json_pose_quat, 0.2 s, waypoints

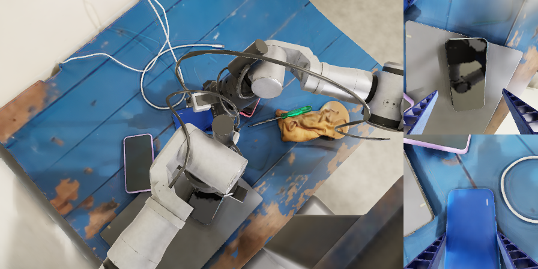R 445 -23 12, 27 54 -79, 89 -45 0, 76. L 281 92 103, -9 -5 -99, -94 -32 11, 103. Camera 249 159 907, 17 -16 -97, -69 -72 0
{"right": {"position": [0.445, -0.023, 0.012], "rotation": [0.168, -0.805, -0.498, -0.274], "gripper": 0.076}, "left": {"position": [0.281, 0.092, 0.103], "rotation": [0.048, 0.813, -0.580, -0.024], "gripper": 0.103}}

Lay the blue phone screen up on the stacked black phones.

{"right": {"position": [0.451, -0.015, 0.062], "rotation": [0.171, -0.806, -0.494, -0.277], "gripper": 0.035}, "left": {"position": [0.303, 0.079, 0.128], "rotation": [0.122, 0.827, -0.548, -0.024]}}
